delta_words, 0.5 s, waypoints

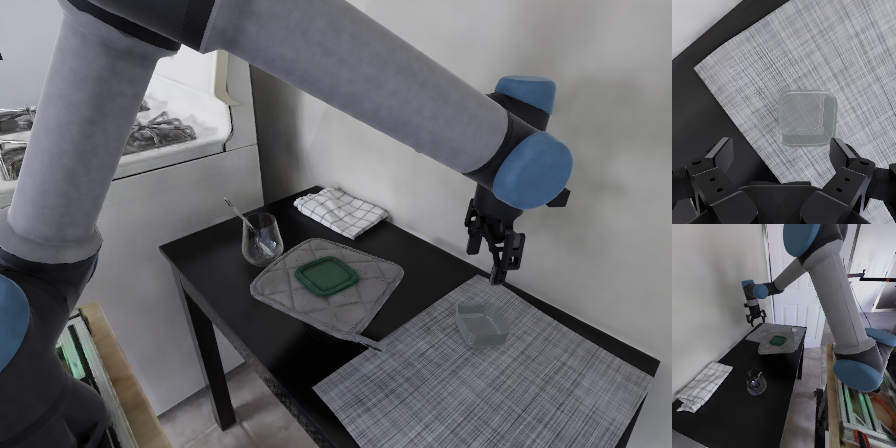R 259 400 508, 0 100 -6, 10 -6 -99, 85. Camera 527, 0 53 85, 100 -1 0

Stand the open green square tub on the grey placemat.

done
